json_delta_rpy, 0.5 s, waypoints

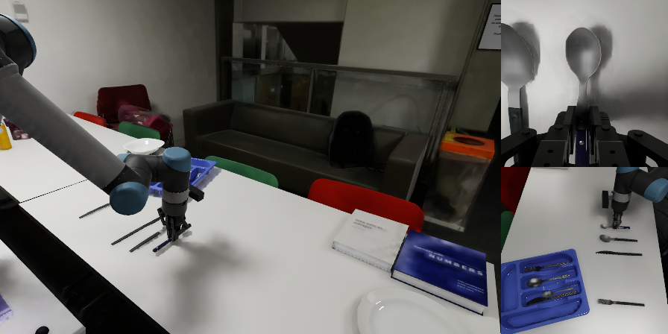R 487 -219 31, -1 18 -98, 1 -98 -18, 11. Camera 10 -835 616, 75 51 -41, 57 -82 3

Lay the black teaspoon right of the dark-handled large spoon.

{"arm": {"position": {"x": -16.4, "y": -9.5, "z": -4.4}, "rotation": {"roll": -0.1, "pitch": 0.0, "yaw": -0.8}, "grip": 0.00}}
